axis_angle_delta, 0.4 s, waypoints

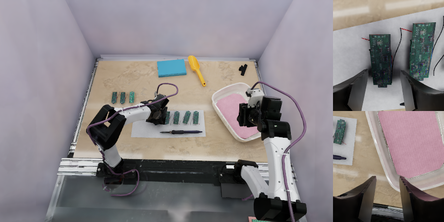R 229 -296 212, 68 13 -72, 19 -98 0, 39. L 286 120 20, 41 -3 -91, -12 -99 -2, 53. Camera -163 24 977, 47 4 -88, 5 -100 -2

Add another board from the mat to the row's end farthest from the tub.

right position: 0.0 0.0 0.0; gripper: 4.0
left position: -0.2 0.1 -0.1; rotation: 0.00 0.98 0.17 1.1; gripper: 1.4
